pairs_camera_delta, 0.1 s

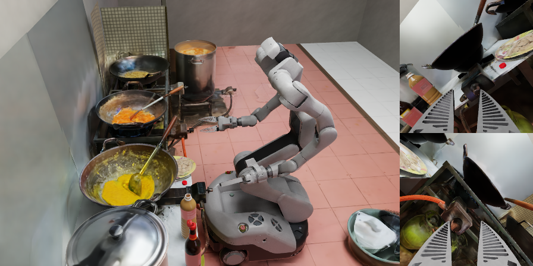R 10 -51 2349, -99 9 12, -7 -99 10, 64. L 123 274 1874, -96 25 -11, -8 13 99, 55. Camera 1382, 0 -83 -56

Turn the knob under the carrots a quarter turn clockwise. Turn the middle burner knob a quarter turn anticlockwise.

R: position x=-11 y=+13 z=+20 rotation rx=+4.0 ry=-1.5 rz=+0.7 grip=+1 | L: position x=-9 y=+16 z=+16 rotation rx=-2.7 ry=+0.0 rz=+0.8 grip=+1
